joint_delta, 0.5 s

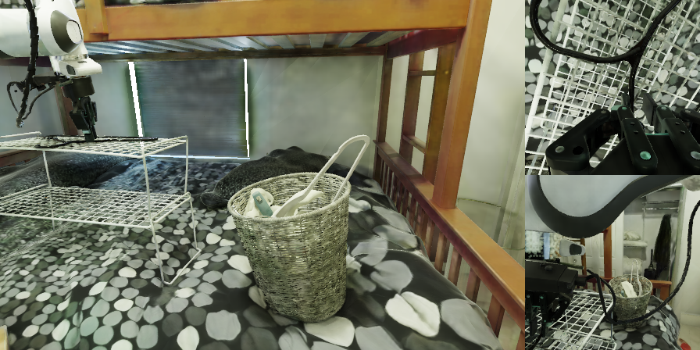R joints 25 12 33 -102 -10 120 90, 368 533 366, 9 10 -99, 47 87 13, 22. Camera 219 -467 524, 58 76 -30, 79 -61 -1

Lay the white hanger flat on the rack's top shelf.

R472418484498537446436501
